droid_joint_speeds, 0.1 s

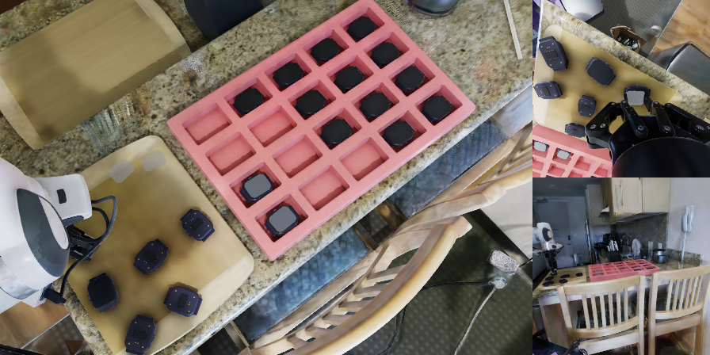R joints 29 7 2 -118 -3 124 57, 488 287 43, 0 -2 -100, 43 90 -2, 42. Camera 308 -38 848, 35 0 -94, 0 -100 0

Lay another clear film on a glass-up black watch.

[0.08, 0.00, -0.08, 0.01, 0.02, -0.01, 0.00, 0.67]
